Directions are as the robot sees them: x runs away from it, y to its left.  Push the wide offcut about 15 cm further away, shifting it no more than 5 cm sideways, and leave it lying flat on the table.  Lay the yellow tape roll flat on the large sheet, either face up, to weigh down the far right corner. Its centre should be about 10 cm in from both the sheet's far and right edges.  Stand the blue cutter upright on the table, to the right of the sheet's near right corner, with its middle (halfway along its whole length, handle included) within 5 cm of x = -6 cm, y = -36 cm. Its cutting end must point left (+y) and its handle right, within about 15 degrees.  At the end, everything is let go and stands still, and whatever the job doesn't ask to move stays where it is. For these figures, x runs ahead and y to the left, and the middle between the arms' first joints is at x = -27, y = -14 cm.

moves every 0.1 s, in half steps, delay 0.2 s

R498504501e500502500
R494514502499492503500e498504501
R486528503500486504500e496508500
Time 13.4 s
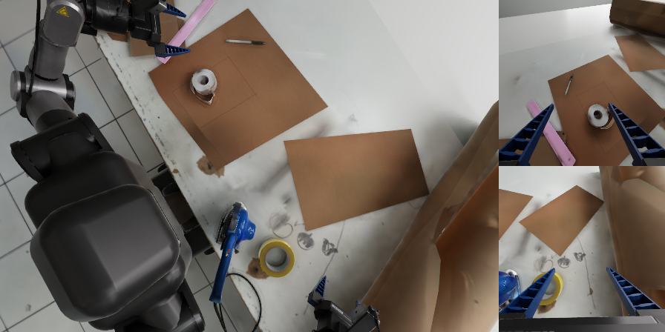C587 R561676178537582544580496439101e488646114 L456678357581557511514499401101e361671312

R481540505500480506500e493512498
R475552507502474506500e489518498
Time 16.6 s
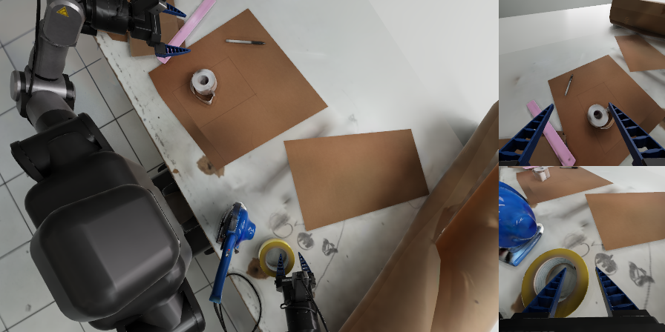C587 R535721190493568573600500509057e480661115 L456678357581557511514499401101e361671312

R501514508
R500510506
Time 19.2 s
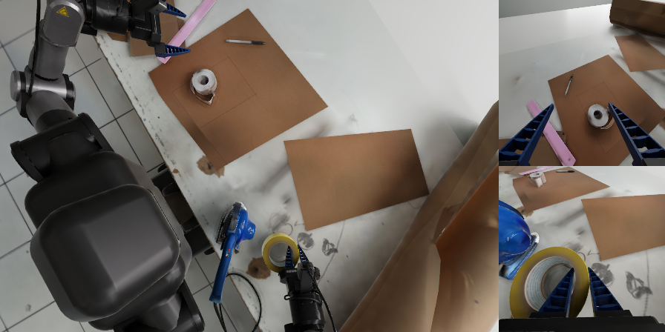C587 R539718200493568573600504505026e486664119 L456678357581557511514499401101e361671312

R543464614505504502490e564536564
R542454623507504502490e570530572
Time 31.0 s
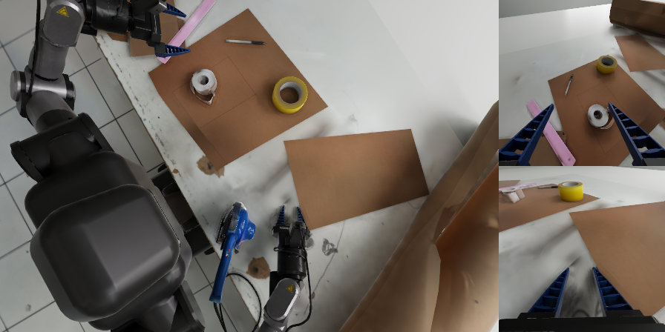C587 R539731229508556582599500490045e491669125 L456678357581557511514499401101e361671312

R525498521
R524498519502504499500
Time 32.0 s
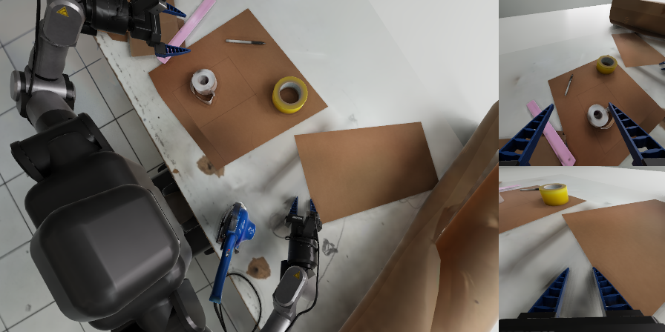C587 R551731236515556581598500482045e498671131 L456678357581557511514499401101e361671312

R516498513
R516500513502504499500
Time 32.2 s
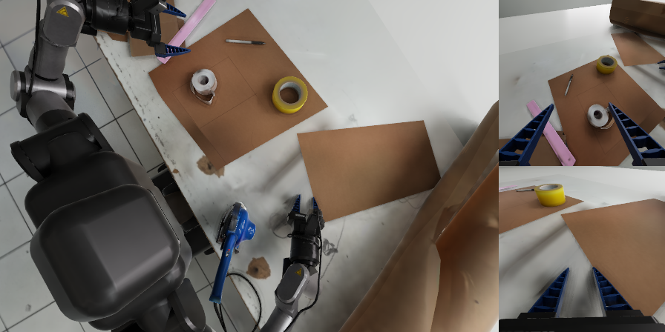C587 R553731238517556581598500480045e500672133 L456678357581557511514499401101e361671312

R520500518
R523498521501504502500
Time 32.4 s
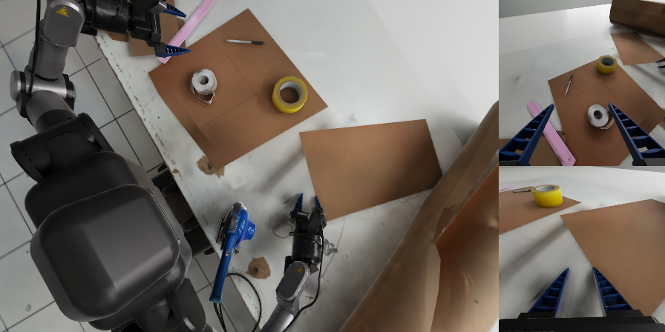C587 R555731238518556581598500478045e501672134 L456678357581557511514499401101e361671312

R525498521500506500500
R525500521
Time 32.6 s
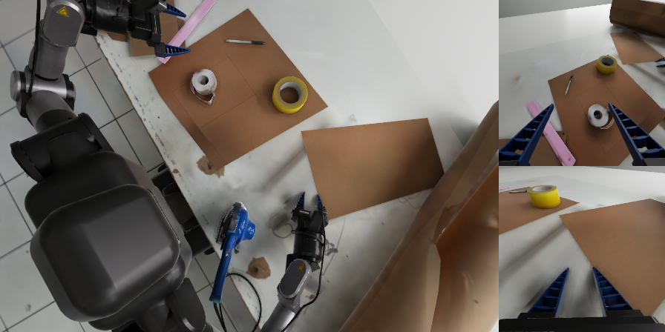C587 R557731240519556581597500477045e502673136 L456678357581557511514499401101e361671312

R523500521500504500500
R525498521501506502500
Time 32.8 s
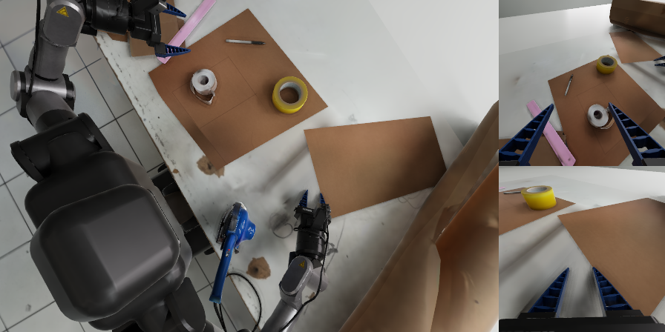C587 R560731242521556580597499475045e503673138 L456678357581557511514499401101e361671312

R516498515
R516498515
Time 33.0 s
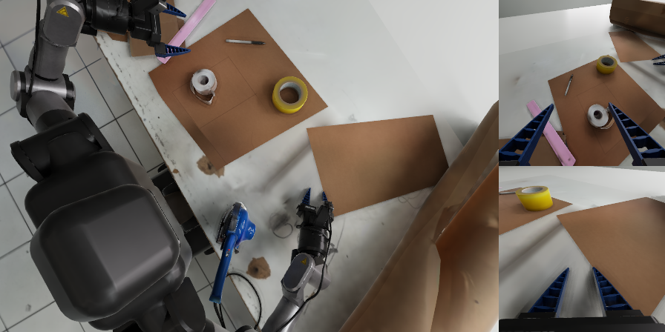C587 R562731243522556579596500473045e504673139 L456678357581557511514499401101e361671312

R520500518500504500500
R523498521
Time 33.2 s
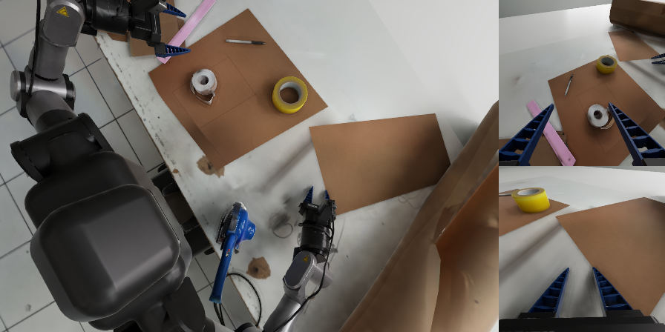C587 R564731244523556579596500472045e505674141 L456678357581557511514499401101e361671312

R523498521502504499500
R522500519
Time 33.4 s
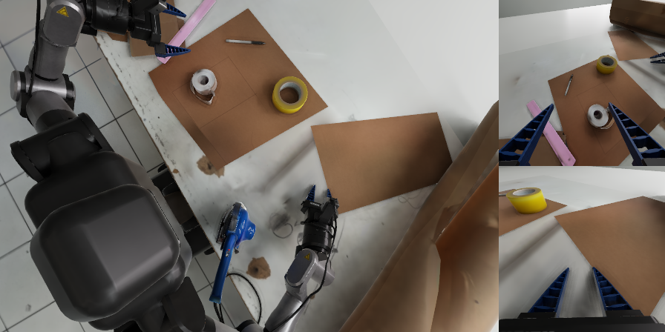C587 R566731246524556579596500471045e507674143 L456678357581557511514499401101e361671312

R517500517500504500500
R516500515
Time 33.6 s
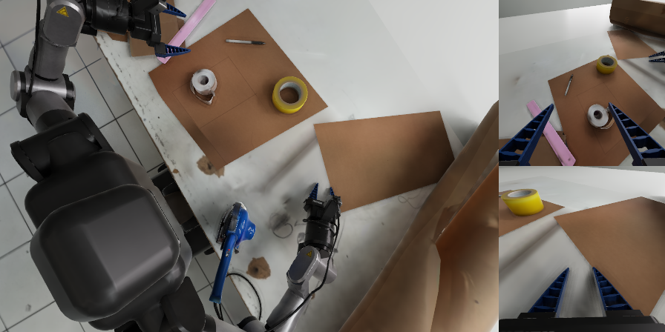C587 R569731247526556579595500469045e507675145 L456678357581557511514499401101e361671312

R514498516502502499500
R512498515503504501500
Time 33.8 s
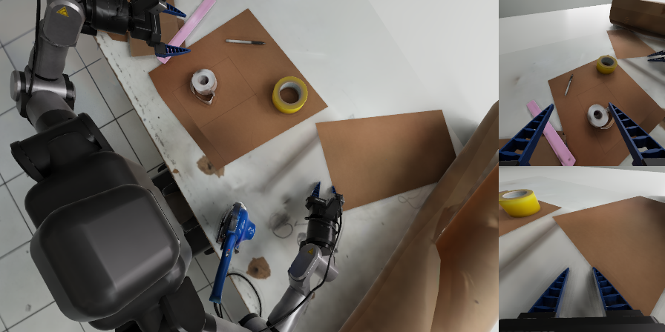C587 R571731248527556578595500468045e508675146 L456678357581557511514499401101e361671312

R503488509
R498476505
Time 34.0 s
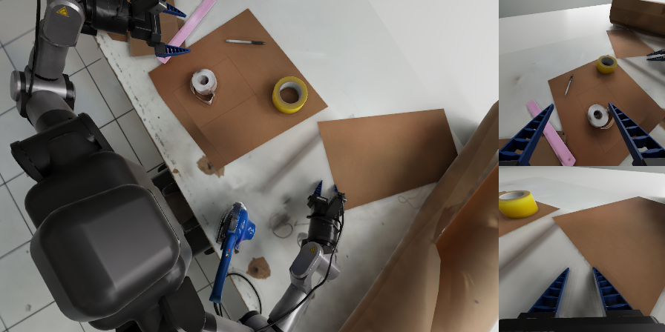C587 R572731249528556578594500466045e509675147 L456678357581557511514499401101e361671312

R496470501
R497468499
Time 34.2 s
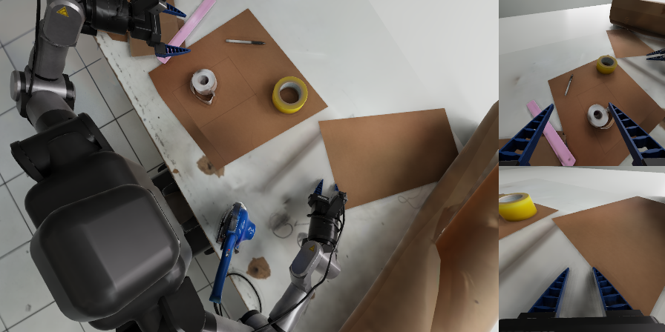C587 R572729250528556578594501466045e509674147 L456678357581557511514499401101e361671312

R497470499
R500482500
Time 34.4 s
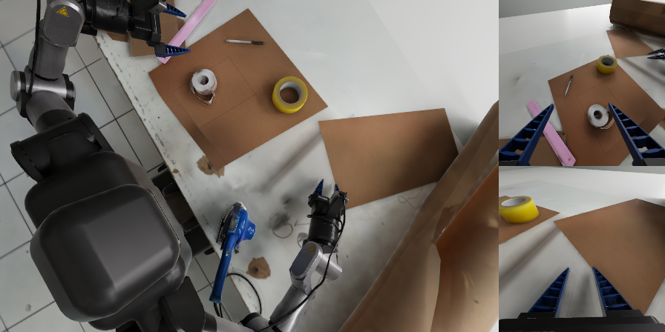C587 R571726250528556578594501466045e510673146 L456678357581557511514499401101e361671312

R501494502
hold
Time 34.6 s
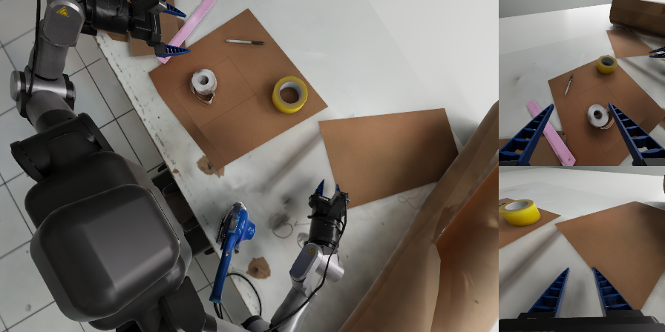C587 R571724250528556578594501466045e510672145 L456678357581557511514499401101e361671312

hold
hold
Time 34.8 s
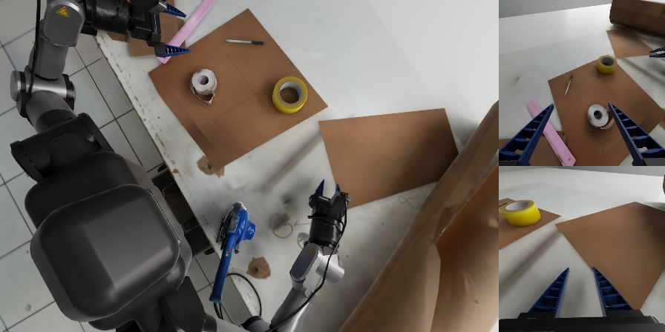C587 R571724250528556578594500466045e510672145 L456678357581557511514499401101e361671312

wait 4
R500492487e498492490
R494468462498502505500e496472465
R484436427493502509500e489444436
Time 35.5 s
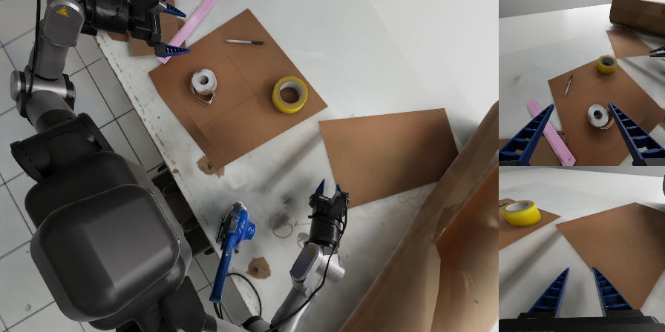C587 R571723249528555579594501466045e510671144 L456678357581557511514499401101e361671312

R461412408489500511500e482414417
R429408407481496511500e476390413
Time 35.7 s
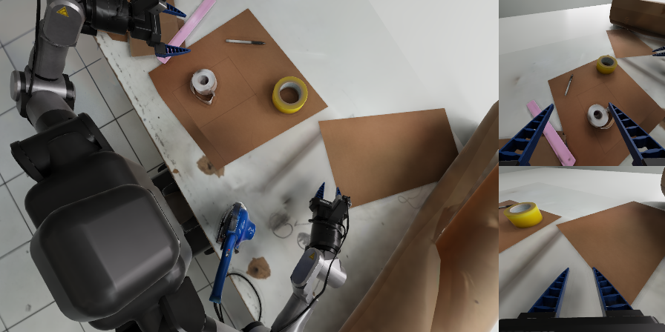C587 R569717243526558577594504465045e509666139 L456678357581557511514499401101e361671312

R394424416470488511500e475374428
R369444429464482511500e477370449
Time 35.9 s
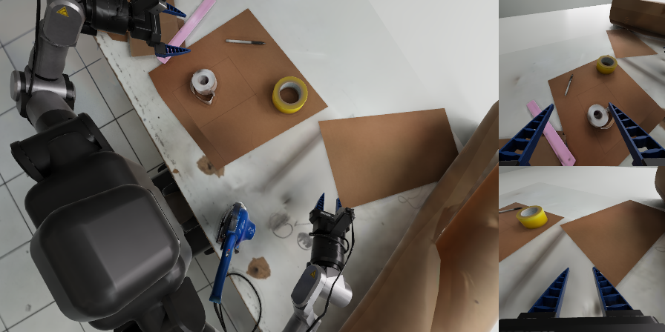C587 R563708234523564574594507466045e507655131 L456678357581557511514499401101e361671312

R364470439462482512500e481378471
R381492450466482511500e488402490
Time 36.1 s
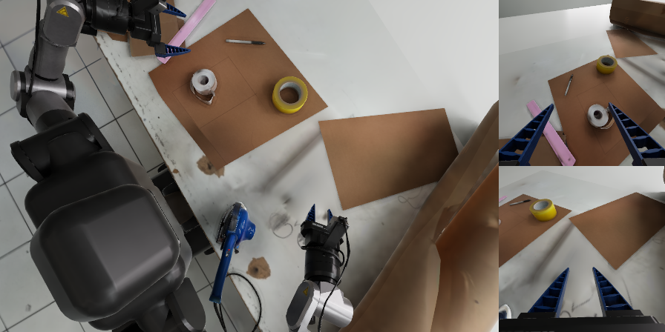C587 R550701226515573567595507470045e505643125 L456678357581557511514499401101e361671312

R421502465475488507500e493438498
R467504485488496502500e498474501
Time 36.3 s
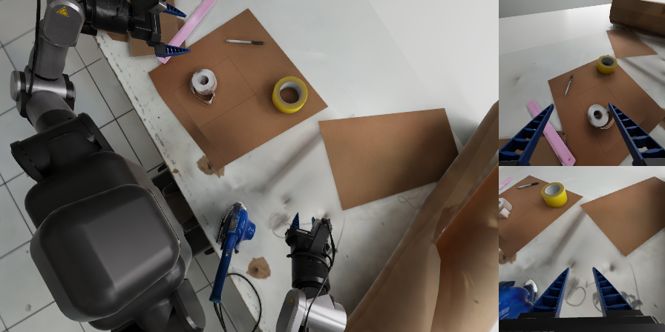C587 R538700222508581558597507475045e503633123 L456678357581557511514499401101e361671312

R492502496
hold
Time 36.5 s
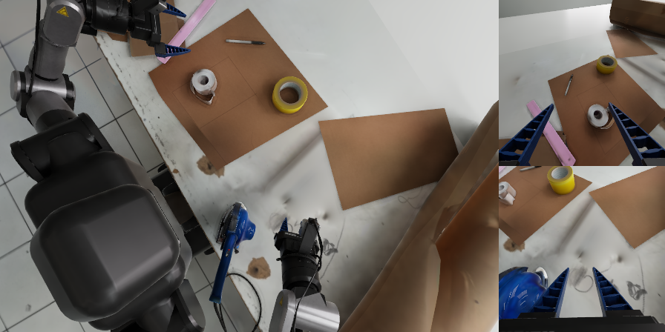C587 R534700220507584554597507477045e503629123 L456678357581557511514499401101e361671312

hold
hold
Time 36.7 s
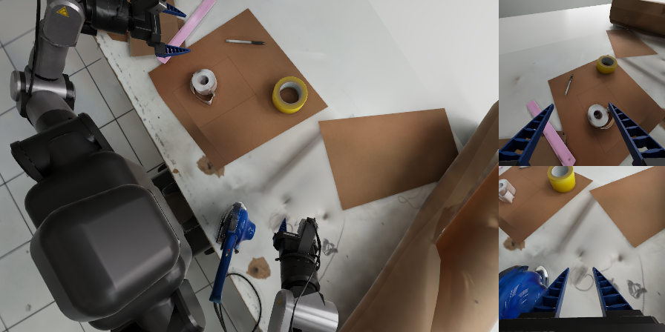C587 R534700220507584554597507477045e503629123 L456678357581557511514499401101e361671312

R497498497e500492500
R494490489494500502500e500474504
R490478478487502505500e500448511
R485468471479502506500e499422520
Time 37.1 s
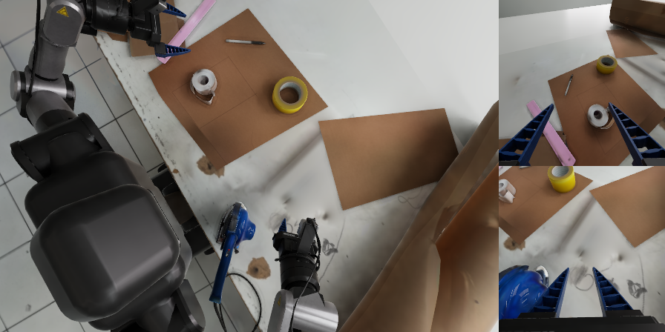C587 R533699219506585553597508476045e503626124 L456678357581557511514499401101e361671312

R476462470474502505500e497404533
R464462471469500507500e495400544
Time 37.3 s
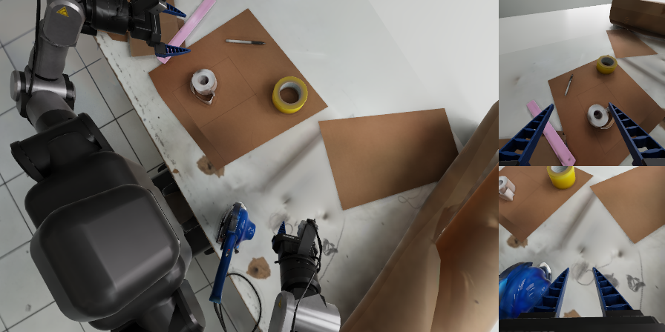C587 R531696216504588547596509475045e503619126 L456678357581557511514499401101e361671312

R450458480467498508500e491394561
R437464485463496509500e489388581
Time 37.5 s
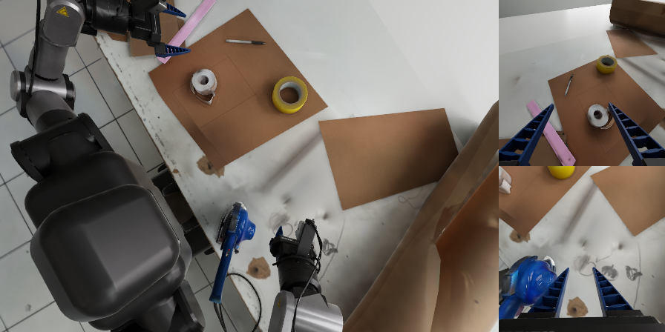C587 R527692213501593537596509473045e502608130 L456678357581557511514499401101e361671312

R420476487460496513500e487396597
R411484490458494513500e487408607
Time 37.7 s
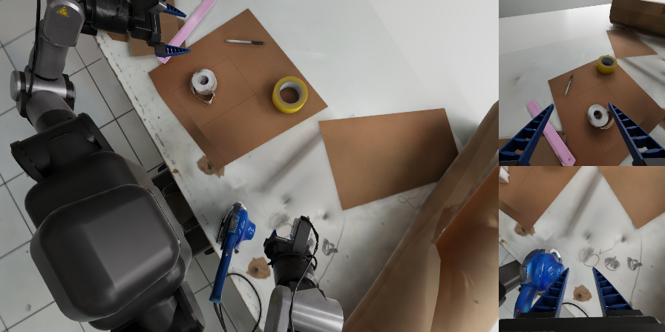C587 R521688212497597526596510473045e501597138 L456678357581557511514499401101e361671312

R402492489459494515500e484424613
R401498488459494515500e484440611
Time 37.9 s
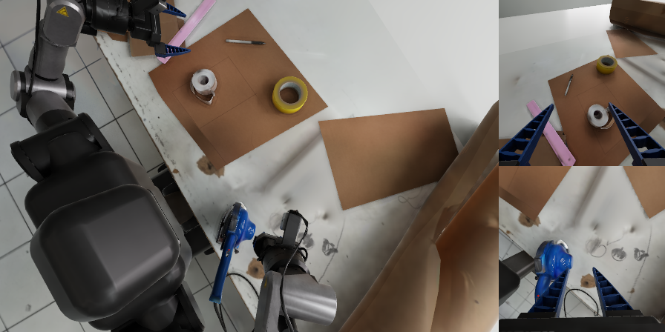C587 R512686211492599512595511472045e500588148 L456678357581557511514499401101e361671312

R408502483463494514500e483458604
R421504482468494512500e486472588
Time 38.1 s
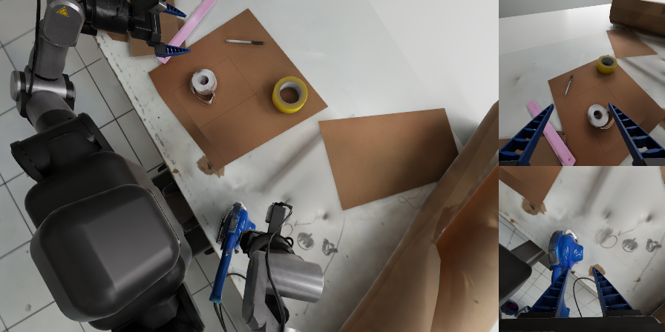C587 R501685210486599497595513472045e498582159 L456678357581557511514499401101e361671312

R439504484476496509500e489484568
R462502491485496506500e494492543
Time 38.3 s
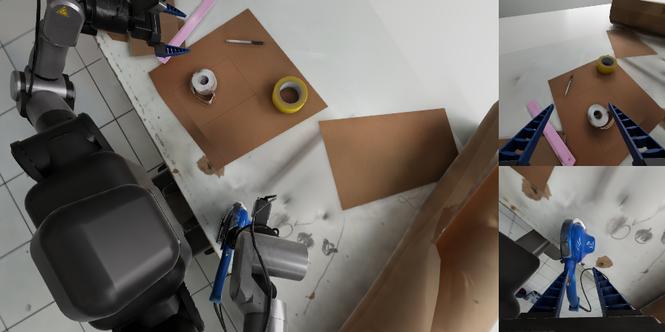C587 R493686208482597486595514472045e496578168 L456678357581557511514499401101e361671312

R485502495493498503500e498498518
R495500498
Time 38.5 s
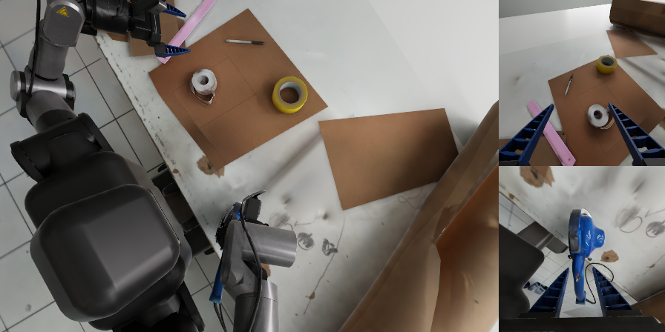C587 R489686207480596480595514473045e496577172 L456678357581557511514499401101e361671312

R498500501
hold
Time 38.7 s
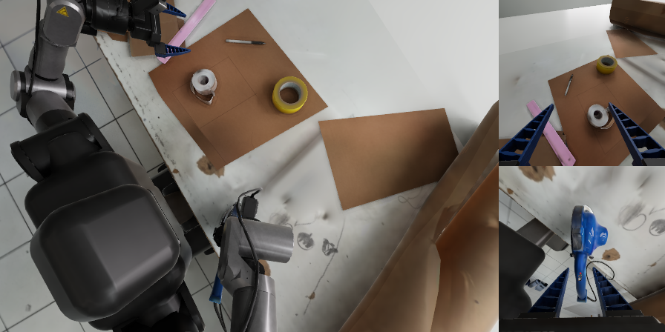C587 R488686207480596479595514473045e495577174 L456678357581557511514499401101e361671312

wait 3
R497512497500500500512
R496524495500500500512
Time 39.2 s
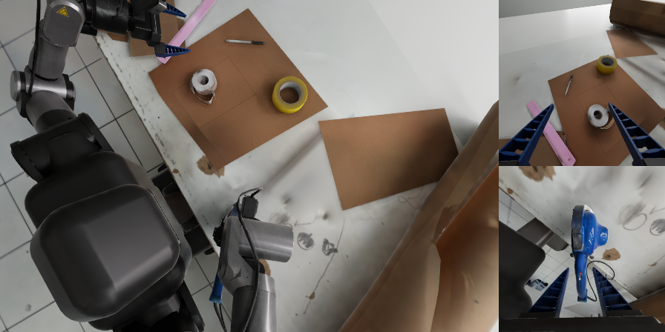C587 R488686207480596479595514473045e496577174 L456678357581557511514499401101e361671312

R494528489500500500508
R494528489
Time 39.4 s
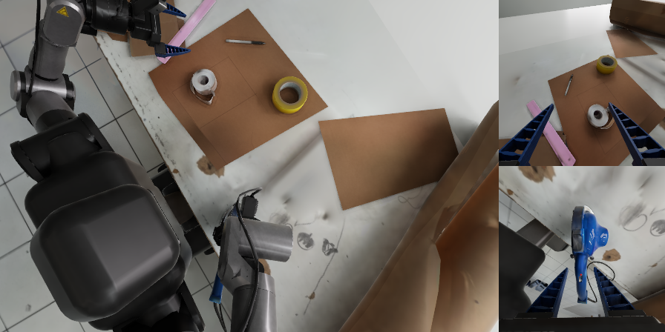C587 R488688207480596479595514473056e496577175 L456678357581557511514499401101e361671312

R493522492
R495520493e518512504
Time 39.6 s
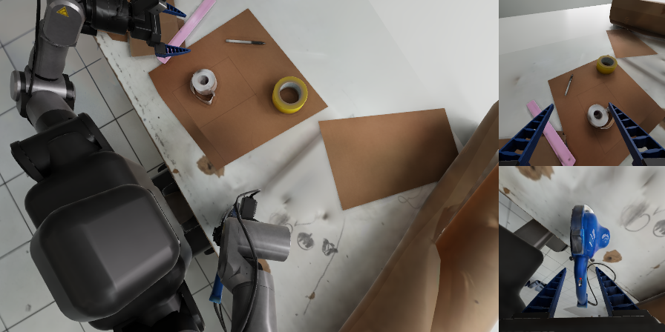C587 R487691206480596480595514473058e497578176 L456678357581557511514499401101e361671312

R495520493e520514501
R492520495
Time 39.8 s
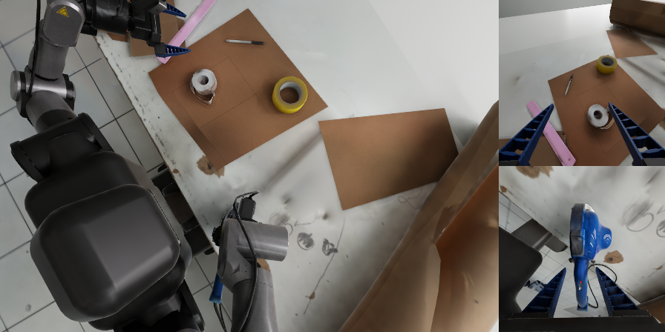C587 R487693205480596479595513472058e498578177 L456678357581557511514499401101e361671312

R494516496
R496514495
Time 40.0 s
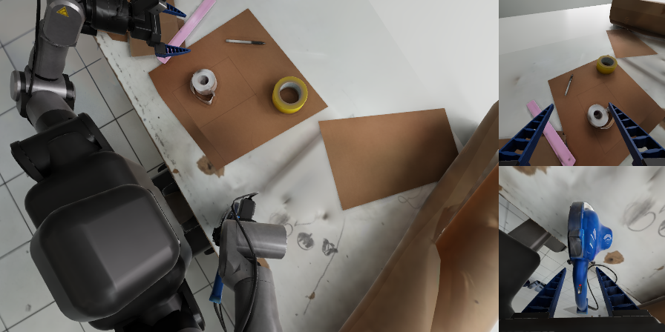C587 R487695205480596479595514472058e499579177 L456678357581557511514499401101e361671312

R498514494
R498514494e515512501
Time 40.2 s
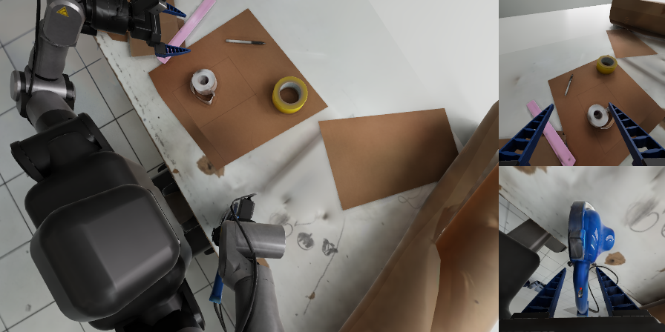C587 R486696205480596480595514472058e500580178 L456678357581557511514499401101e361671312

R496512495e518514497
R494510496
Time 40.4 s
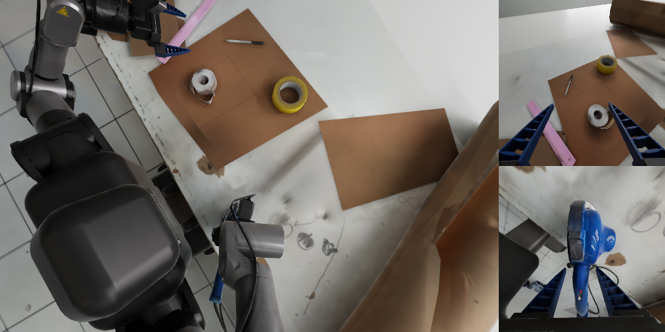C587 R486698204480596479595513472058e501581178 L456678357581557511514499401101e361671312

R497506497
R498502501500500500460
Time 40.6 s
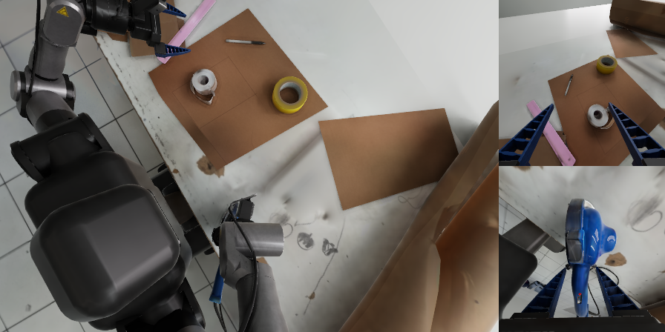C587 R486699204480596479595514473058e502581178 L456678357581557511514499401101e361671312

R500500500500500500460
R500500500500500500460
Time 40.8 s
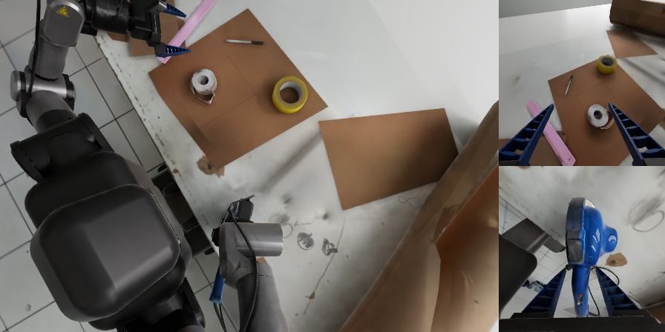C587 R486699204480596479595514472046e502582178 L456678357581557511514499401101e361671312

R500500500500500500470
R499500498500500500470
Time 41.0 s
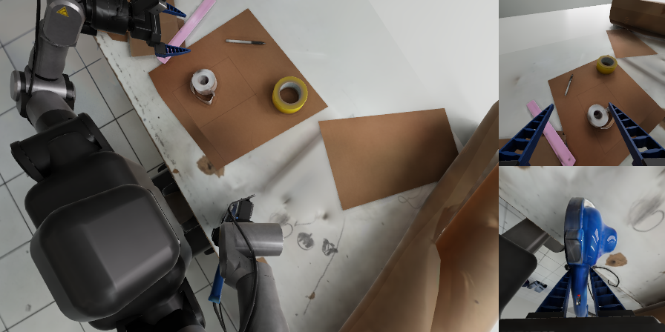C587 R486699204480596479595514472031e502582178 L456678357581557511514499401101e361671312

R500500500500500500470
R500488500
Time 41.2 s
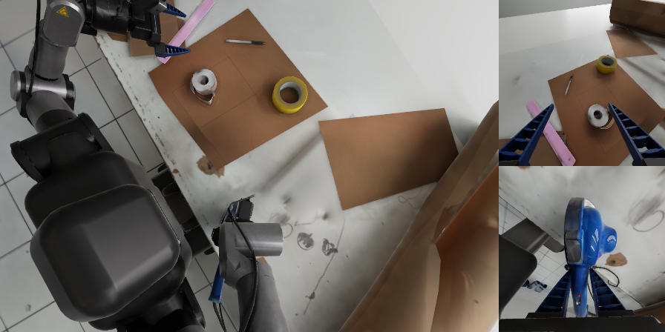C587 R486699204480596479595514472031e502582178 L456678357581557511514499401101e361671312

R500476500
R501470502
R502482506e501502480
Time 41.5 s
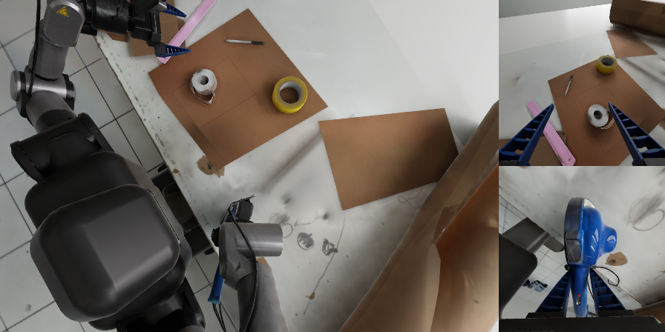C587 R485697203479595478595514472031e502581177 L456678357581557511514499401101e361671312

R502492506e504504488
R500498504
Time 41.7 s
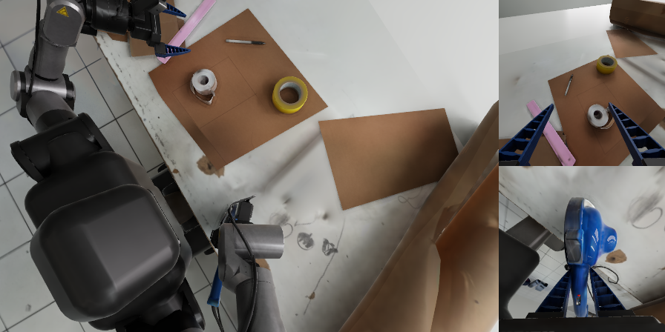C587 R486695204480596478595514472031e502581175 L456678357581557511514499401101e361671312

hold
hold
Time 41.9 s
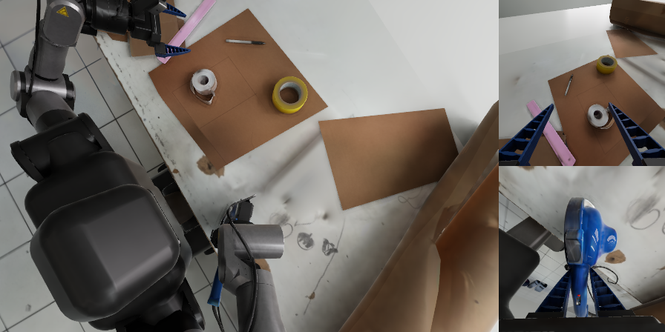C587 R486695204480596479595514473031e502581174 L456678357581557511514499401101e361671312

hold
R510498505500486500490
R519500506500470500490
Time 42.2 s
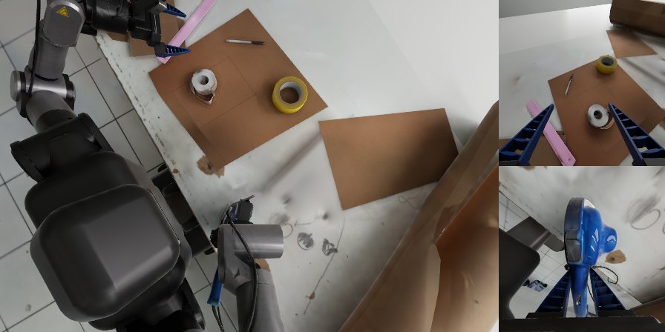C587 R485695204480596479595514473031e502581174 L456678357581557511514499401101e361671312

R524500508500464500490
R522500507500466500490
